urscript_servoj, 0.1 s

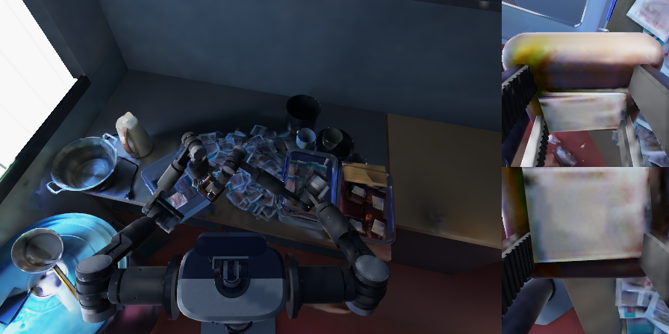R joints -27 105 34 -66 43 94 8, 471 107 183, 18 25 -95, 82 -57 0, 63. L joints -135 -103 128 -88 -32 127 -111, 499 148 206, -7 -10 -99, 82 -57 0, 63. Camera -128 -27 1410, 51 -3 -86, -1 -100 2
servoj([-0.4745, 1.8261, 0.5946, -1.1571, 0.7572, 1.6420, 0.1410]) # right
rq_move(40) # right
servoj([-2.3551, -1.7895, 2.2261, -1.5379, -0.5516, 2.2091, -1.9358]) # left
rq_move(42) # left

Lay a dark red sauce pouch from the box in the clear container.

servoj([-0.4739, 1.8260, 0.5934, -1.1568, 0.7568, 1.6414, 0.1431]) # right
rq_move(0) # right
servoj([-2.3549, -1.7895, 2.2261, -1.5380, -0.5512, 2.2080, -1.9336]) # left
rq_move(73) # left
